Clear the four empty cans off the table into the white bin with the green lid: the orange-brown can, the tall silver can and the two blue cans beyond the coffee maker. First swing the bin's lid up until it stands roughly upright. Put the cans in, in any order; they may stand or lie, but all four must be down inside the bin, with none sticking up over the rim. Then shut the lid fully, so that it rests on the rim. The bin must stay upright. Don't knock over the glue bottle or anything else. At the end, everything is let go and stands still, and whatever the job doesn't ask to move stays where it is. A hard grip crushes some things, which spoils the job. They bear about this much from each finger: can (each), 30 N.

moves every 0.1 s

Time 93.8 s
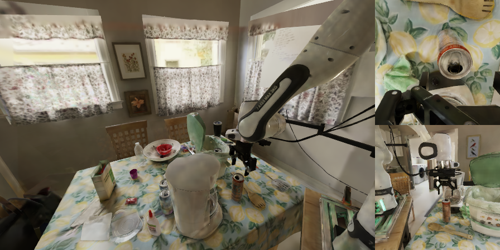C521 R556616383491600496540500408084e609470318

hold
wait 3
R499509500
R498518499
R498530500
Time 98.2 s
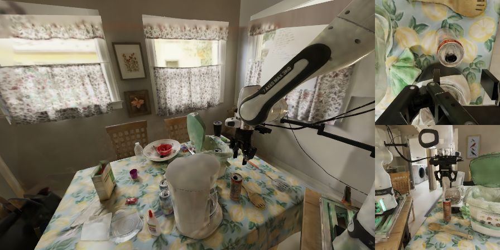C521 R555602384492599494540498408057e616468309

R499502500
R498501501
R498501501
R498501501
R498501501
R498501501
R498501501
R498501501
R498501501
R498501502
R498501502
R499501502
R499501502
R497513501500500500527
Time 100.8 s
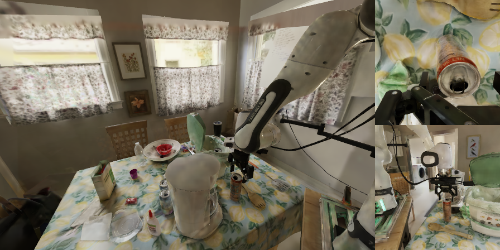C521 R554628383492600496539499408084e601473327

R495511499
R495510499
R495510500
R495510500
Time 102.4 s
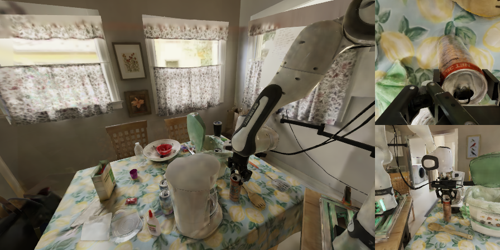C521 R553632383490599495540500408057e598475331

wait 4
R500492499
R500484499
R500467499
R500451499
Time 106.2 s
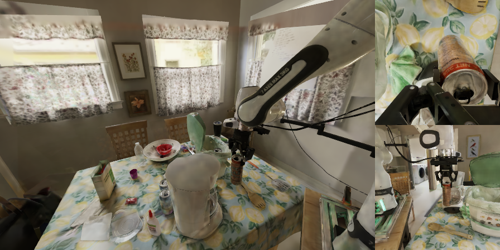C521 R553602384491599495540499408057e615468310

R496468511499500500500
R495446519
R496430525498500499500
R495425535
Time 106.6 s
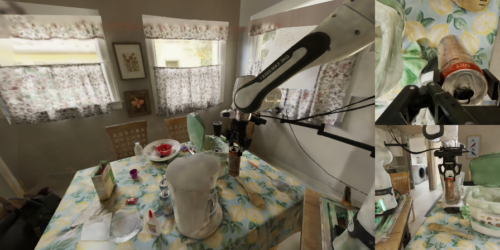C521 R550589389491599493541498409057e616468308

R494427543498500498500
R494445547498500498500
R493462548497500498500
R492477549497500497500
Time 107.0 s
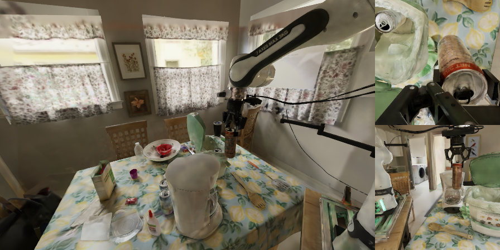C521 R548571401491599493540498408057e616468310

R493490539497499497500
R492497542497498497500
R491499544497498498500
R491499550497497498500
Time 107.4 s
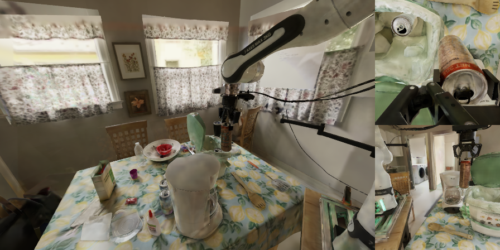C521 R545569412492599492539496408057e611470319

R493499542497497499500
R492501544497497499500
R490503545497497499500
R488503549497497499500
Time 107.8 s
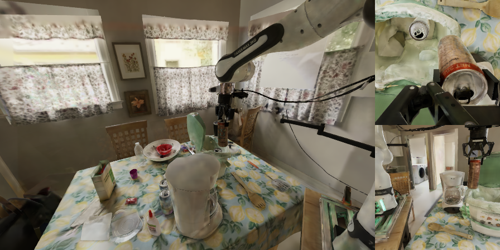C521 R543568424493599492538495408057e605473328

R490504541497497500500
R489506543497497500500
R488506545497497500500
R486506549497497501500
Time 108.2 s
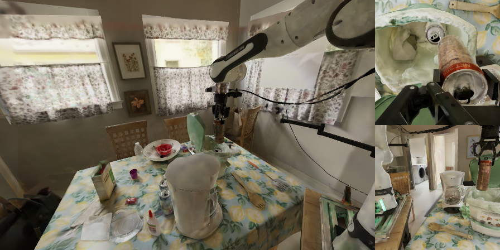C521 R541570436495599491538494408057e599478338

R488505541497497501500
R487507540496497501500
R487508537496497501500
R487508536496497502500
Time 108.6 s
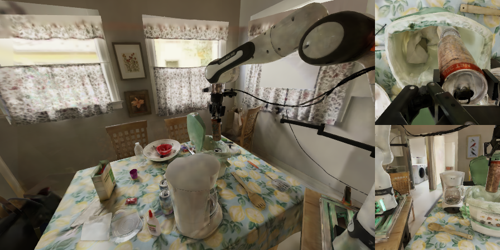C521 R538571447496599490539492408057e594485347

R488508533497497502500
R489507528497497503500
R491505519497497503500
R492504515497497503500
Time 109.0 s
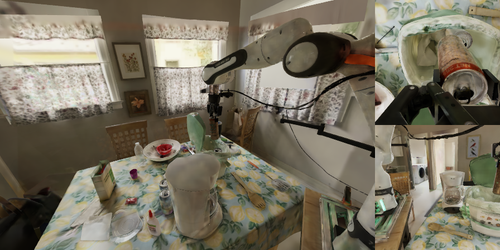C521 R536573454497599490539492408057e591492354

R492504512496498503500
R492504511496498503500
R493505511497498503500
R493505511497498504500
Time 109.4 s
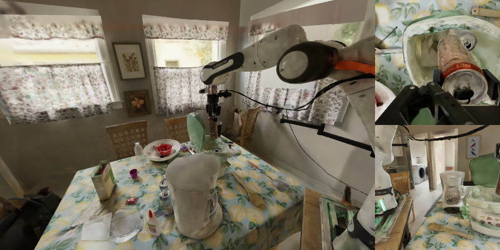C521 R535573457498599490539491408057e590496357

R493505510497498504500
R494505508497498504500
R494504505496498504500
R495503502496498504500
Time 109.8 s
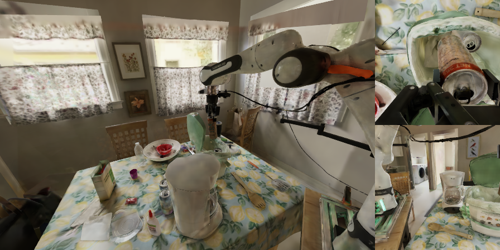C521 R535574460498599490539491408057e589498359

R495502501497498504500
R496501500497498504500
R496501499497498504500
R497501499497498504500
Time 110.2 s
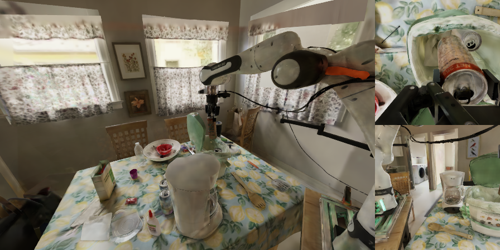C521 R534574460497599488540490409057e589499360

R497502499498498503500
R498501499
R498501499
hold
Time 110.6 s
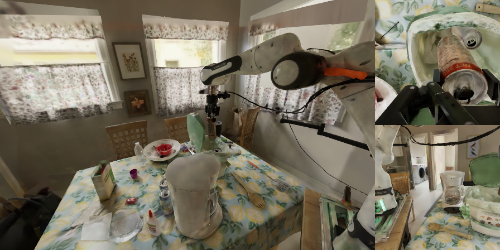C521 R533575460495599487541490409057e589500361

hold
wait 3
R502511499
R504522498
R504537498
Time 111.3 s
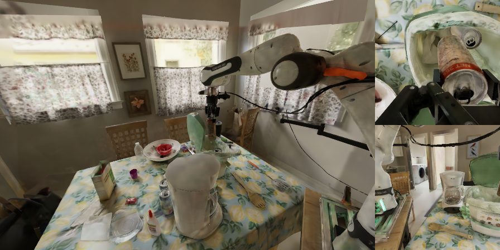C521 R533577459495599486541489410057e589501361

R504547499
R503549500
R503550499
R502550499
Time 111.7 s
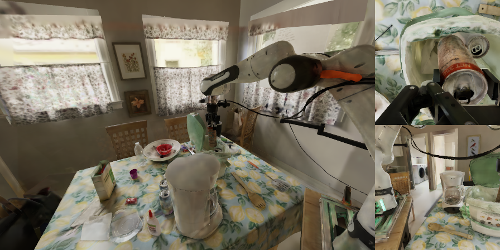C521 R534591459496599485541488410057e588503363

R502546499
R502546498
R503547498
R503543498
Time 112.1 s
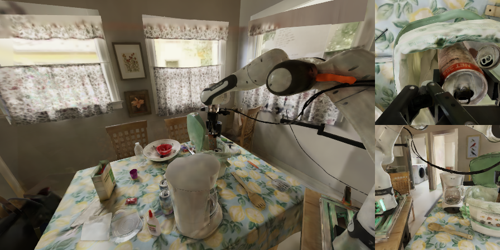C521 R535605458496599485541488410057e587505364

R503542499
R503538499
R502534499
R501525500
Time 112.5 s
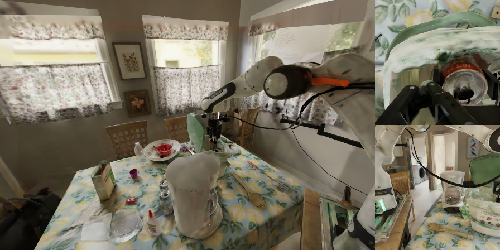C521 R536616458496599485541488410057e587508366

R500521500
R500517500
R500515501
R500514501
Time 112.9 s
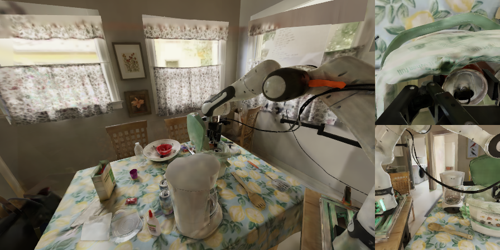C521 R536621458496599485541488410057e586510367

R500513501
R500511501
R499510500
R499511500
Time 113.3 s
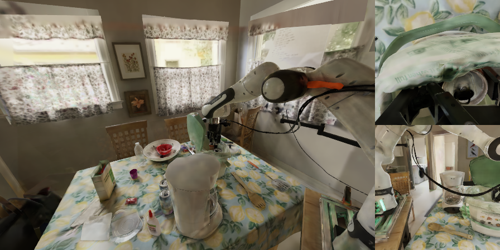C521 R536624458496599485541488410057e586512368

R499510500
R500508501502500501507
R500506501502500501507
R500504501502500502506
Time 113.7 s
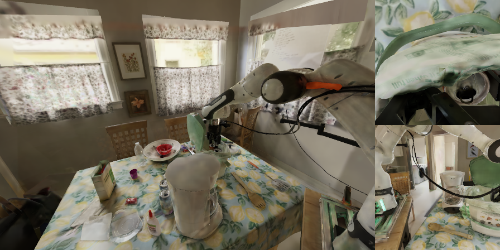C521 R536626457496599485541487410064e586512368

R499503501
R499502501
R500502500
hold
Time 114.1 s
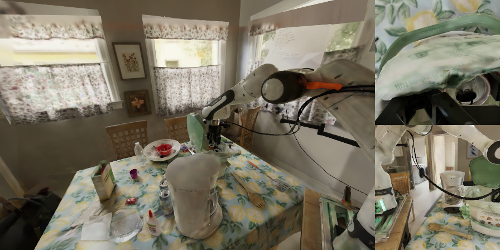C521 R536627458495599486541490409064e586512368

R501499498
R501498498
R501497498
R501496498
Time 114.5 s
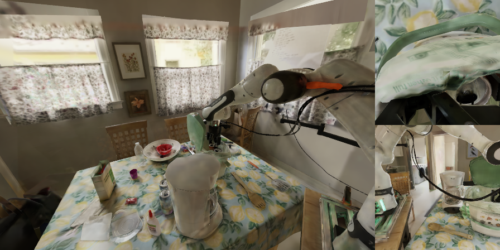C521 R536627458494599487541490409064e586512368

R501496499
R501497499
R500498499
R500500499
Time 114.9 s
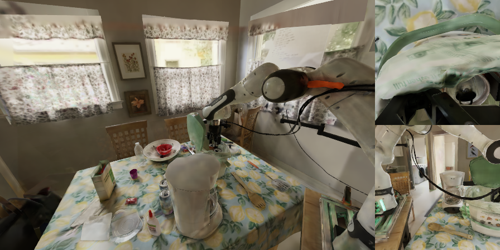C521 R536626458494599487541490409064e587511368

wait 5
R500488501
R501475501
R501460501
R502448500
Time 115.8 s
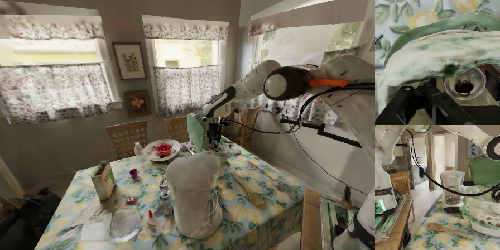C521 R536621459493599488541491409064e587509366

R502446494499497499500
R502449489498494499500
R502448477498489499500
R503445466498485500500
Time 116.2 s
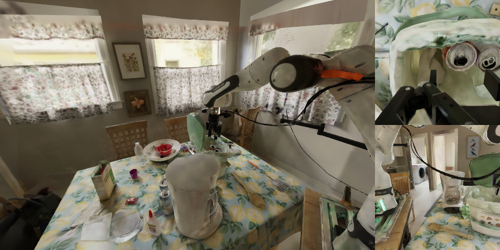C521 R534605456492599486547492412064e590501362

R507443454499483500500
R511442445499482500500
R515446437500482499520
R519450432500483499520
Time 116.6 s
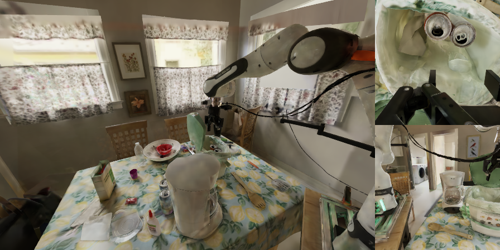C521 R533588442491598484562493422070e594489351

R520461435500485499518
R522470440501488498509
R521476445501489498500
R518484461501493498500
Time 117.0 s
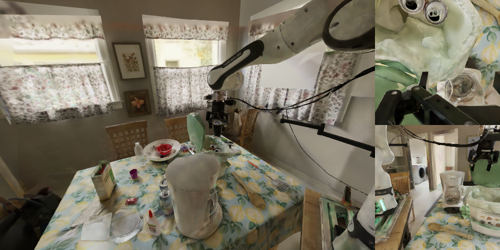C521 R536578425492598483571494430084e600478338

R516486463501493499500
R514486463502493500500
R513485459502493500500
R509487469502495501500
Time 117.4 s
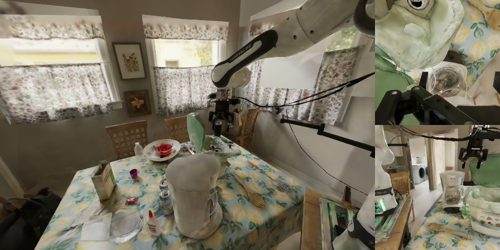C521 R539575413494598482576493436084e604473329

R504485467502494501500
R499485465502493502500
R495485459502492503500
R495487468502494503500
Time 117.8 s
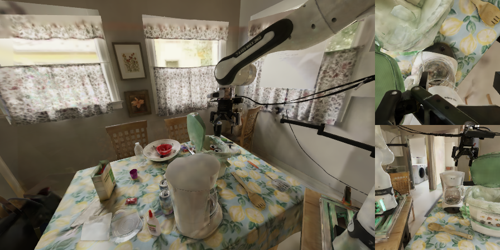C521 R539572402494598482581494442084e608470320

R488488470502493503500
R480489471502491503500
R471490469502489503500
R475492478502492502500
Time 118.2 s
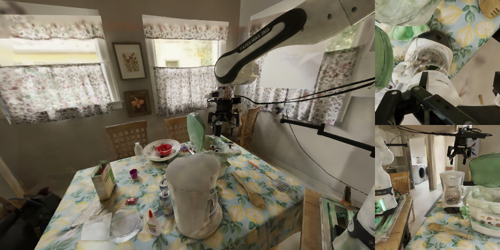C521 R535570392494598481587495450084e610469314

R469494485502492502500
R464496491501492502500
R455498494501491502500
R461498499501493502500
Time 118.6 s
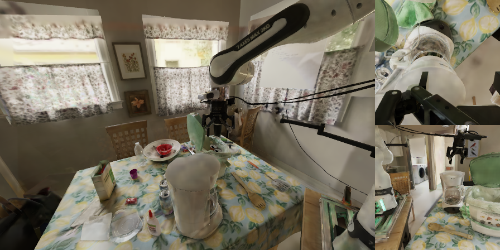C521 R527570385496598482591496458084e609469314

R455501506500493502500
R451503511500493501500
R444505514500492501500
R452504515500494500500
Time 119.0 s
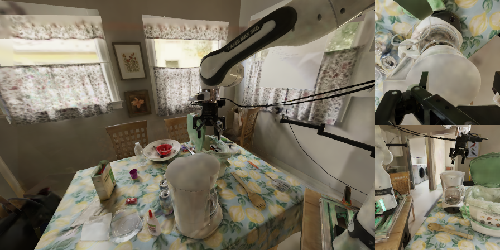C521 R516571383495598481594498465084e604471318

R452507517500494499500
R451508520501493499500
R447509522501493498500
R457507520501494498500
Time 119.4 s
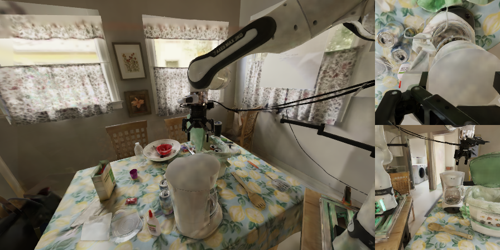C521 R504573384495598480596499471084e597474325

R456510519501494497500
R456512519500494497500
R451514519500493497500
R460512517500494497500
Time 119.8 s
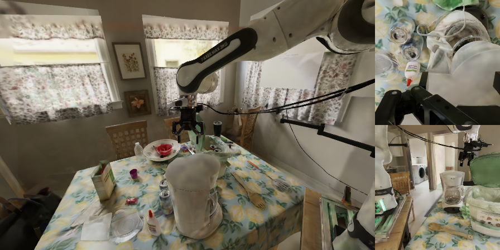C521 R492576386496598479597499478084e590479332

R460516517500494496500
R460520517500493496500
R455523517501492497500
R463520516501493497500
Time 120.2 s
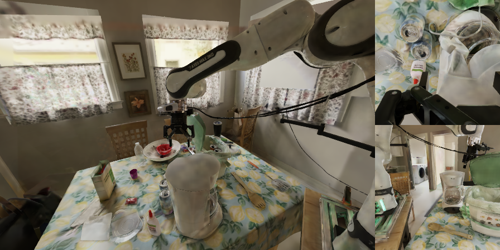C521 R482581387498598479599499484084e582486338

R464525515500493497500
R465529514500492497500
R462534514500492498500
R469528513501493497500
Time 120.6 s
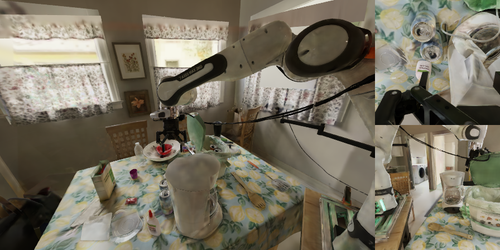C521 R473588387499597477600499492084e574494343

R471533512501493497500
R473536511501493498500
R472541510501492498500
R478534511501494498500
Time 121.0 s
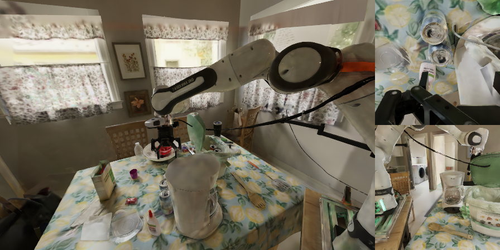C521 R466597387500597476600500499084e568502346

R479538510501493498500
R481542509501493498500
R482545508501492499500
R485538508501494498500
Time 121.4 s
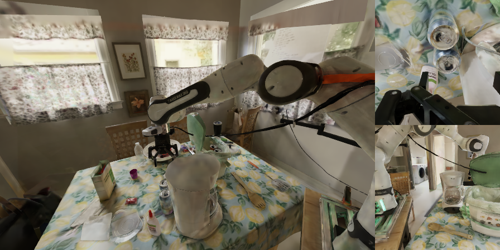C521 R462607386502597474600500506084e563511348

R487536508502495499500
R489532509502496499500
R490529509503496499500
R491527509503497499500
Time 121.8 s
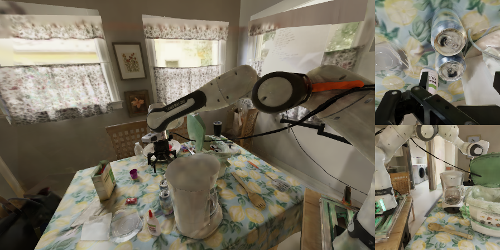C521 R460615385503596473599500511084e561516350

R491522510504498499500
R492520510504499500500
R493519511504499500500
R495518511504500499500
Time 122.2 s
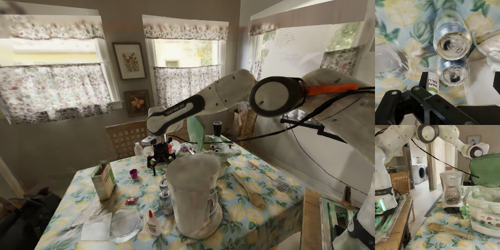C521 R459618385503596472599501512084e560519350

R496519511504500499500
R496519511504500499500
R496519511504500499500
R496517511504500499500
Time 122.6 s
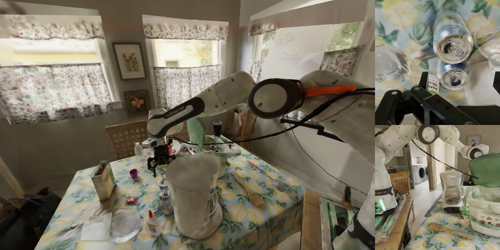C521 R459621385503596472599501512084e559520350

R496514511504500499500
R496511511504500499500
R496510511504500499500
R496509511504500499500
